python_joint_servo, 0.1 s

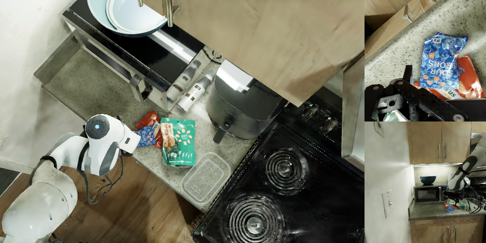R joints -7 22 -7 -124 0 153 58, 584 -150 105, 12 -8 -99, 93 35 8, 88. Camera 336 -369 1373, 25 1 -97, 7 -100 0
arm.servo_j([-0.114, 0.378, -0.122, -2.162, -0.007, 2.675, 1.013])
arm.gripper.move(0.088)

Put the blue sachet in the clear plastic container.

arm.servo_j([-0.093, 0.419, -0.146, -2.116, -0.026, 2.673, 1.065])
